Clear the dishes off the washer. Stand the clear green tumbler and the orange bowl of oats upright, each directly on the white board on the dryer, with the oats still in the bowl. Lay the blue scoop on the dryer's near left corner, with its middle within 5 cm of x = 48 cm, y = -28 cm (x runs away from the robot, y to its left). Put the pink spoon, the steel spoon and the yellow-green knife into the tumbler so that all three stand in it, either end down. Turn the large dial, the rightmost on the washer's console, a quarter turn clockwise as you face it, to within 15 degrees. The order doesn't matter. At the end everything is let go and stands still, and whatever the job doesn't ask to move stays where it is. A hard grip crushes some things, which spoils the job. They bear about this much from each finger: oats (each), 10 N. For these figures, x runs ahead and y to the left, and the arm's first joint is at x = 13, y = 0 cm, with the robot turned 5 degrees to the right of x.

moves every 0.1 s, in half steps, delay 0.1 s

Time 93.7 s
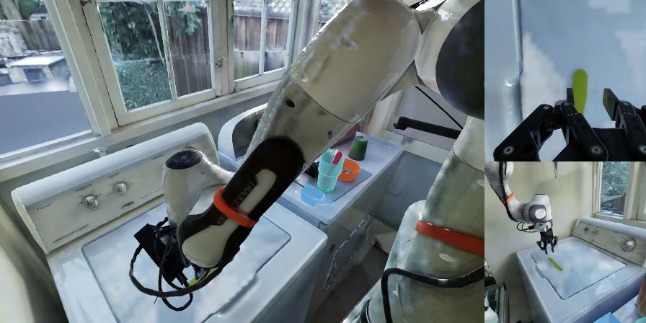C534 R471650347494600501430495571041e560510319

R509512505
R510512503
R508510502
R506506502
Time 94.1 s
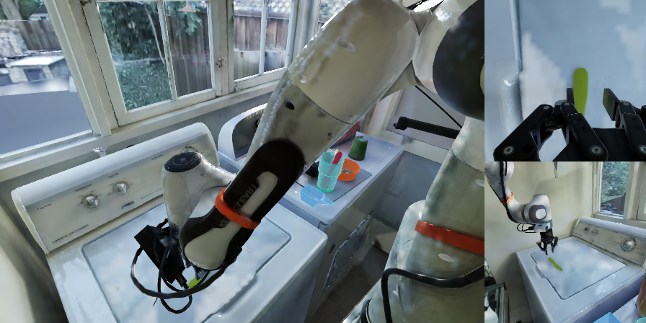C534 R471651347496600503431495572041e560510319

R504502501
hold
hold
hold
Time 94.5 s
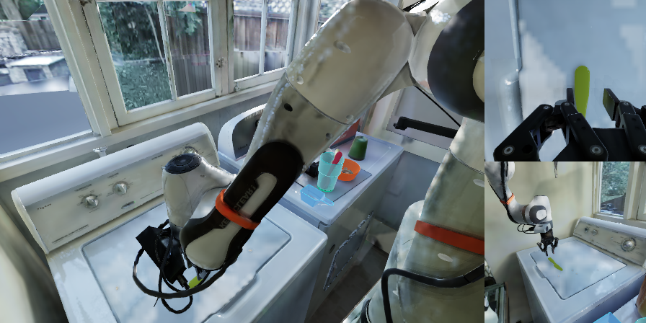C534 R472652348496600503431496572041e559510319

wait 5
R500504500
R500510500
R498512499
R499518498501498498500
R498522499
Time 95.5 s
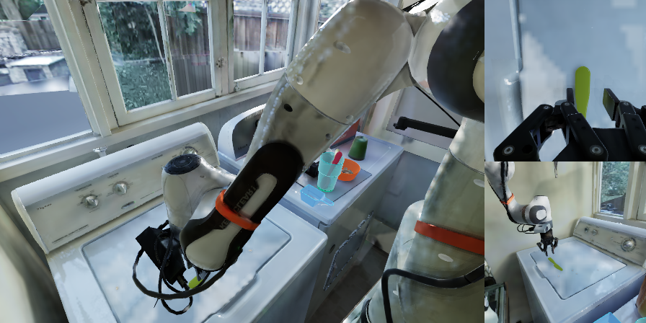C534 R472652348497600503430496572041e559511319

R496522499
R494524500500498500500
R492526500
R489522501502498501500
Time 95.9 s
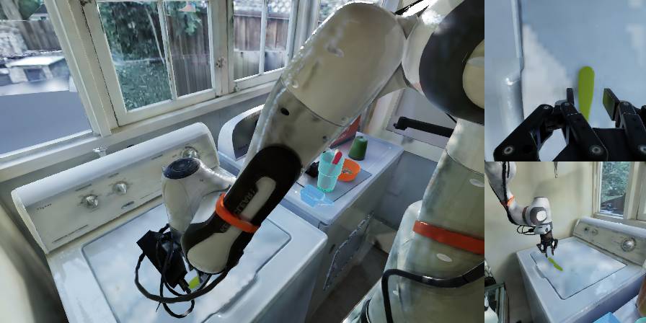C534 R473654347498600503430497571041e558511320

R489524501
R487524501
R487522501
R487524501
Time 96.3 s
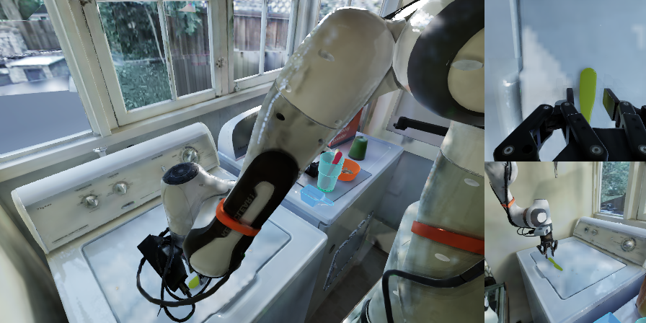C534 R473657347499600504429497571041e556512321

R487526501
R487522501
R489522501
R489522501
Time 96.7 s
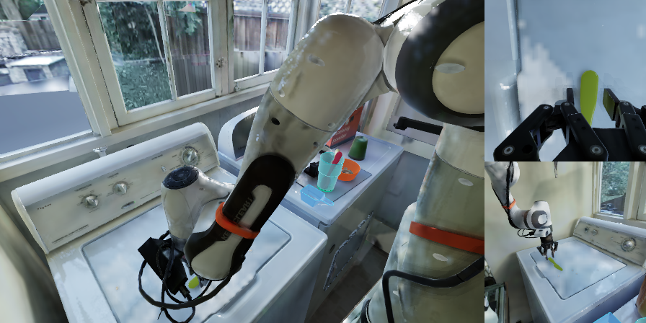C534 R473659347499600504429497571041e554512322

R489522501
R489520501
R487520501
R487518501
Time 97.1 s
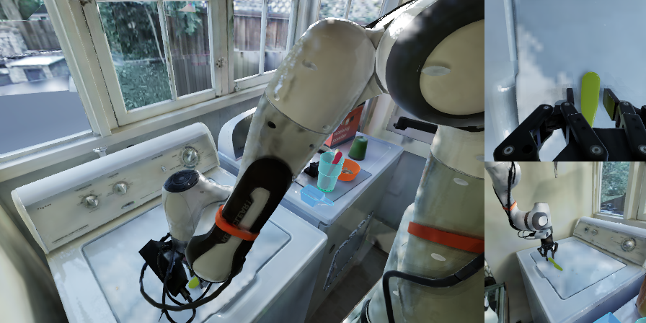C534 R473661347499600504429497571041e553513323

R487516501
R489516501
R489514501
R489514501
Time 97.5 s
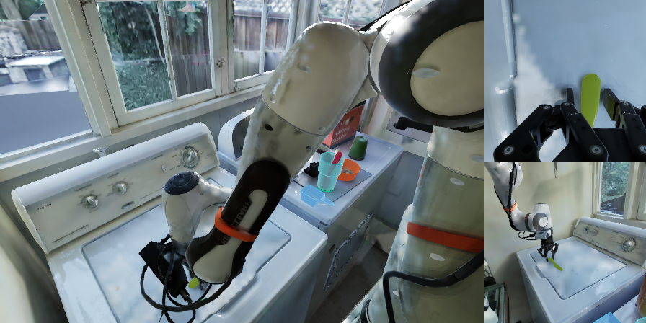C534 R473662348499600504429497571041e552513324

R489514501
R490516499
R490520499
R492522500
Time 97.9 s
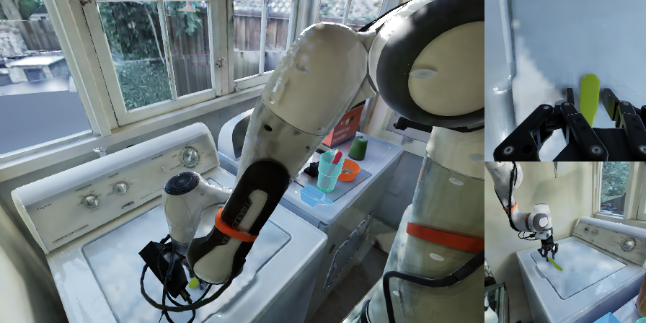C534 R472662348499600504429496571041e551514324

R492524500
R492526498
R500500500500500500500
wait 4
R500498500
R500498500500500500487
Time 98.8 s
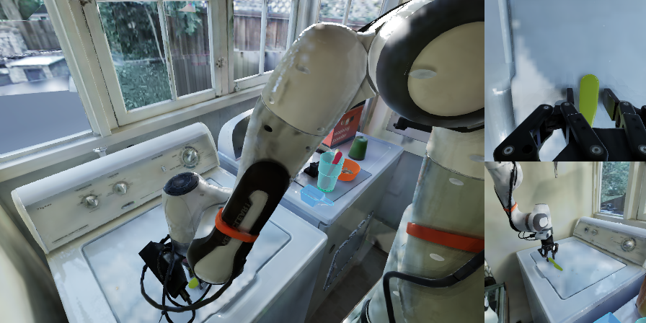C534 R472662348498600504429496571042e551514324

R500498500500500500487
R500498500500500500471
R502502499500500500481
R502502499500500500472
